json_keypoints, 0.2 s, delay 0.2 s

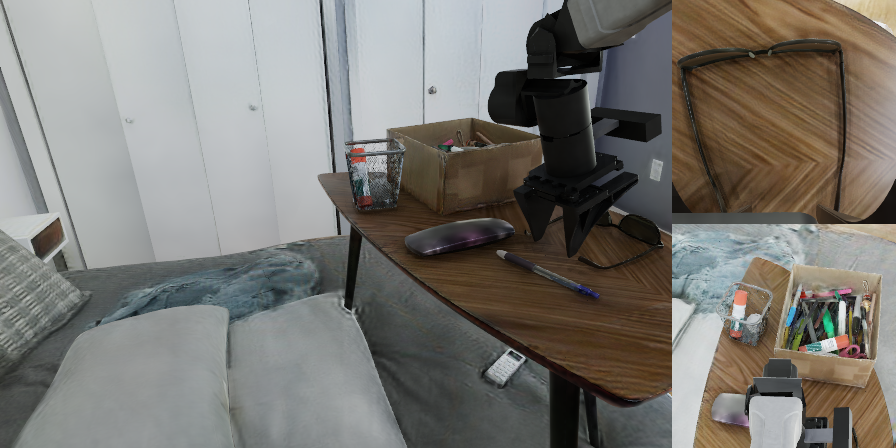R 381 42 27, 0 -31 -95, -100 -6 2, 55. Camera -58 474 304, 88 -26 -39, -31 -95 -6
{"arm": {"points": [381.2, 79.2, 140.8, 418.1, 44.1, 25.8, 343.1, 39.8, 27.6]}}

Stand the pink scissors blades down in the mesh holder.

{"arm": {"points": [385.3, 92.0, 193.6, 427.5, 56.7, 80.5, 353.1, 47.5, 80.5]}}
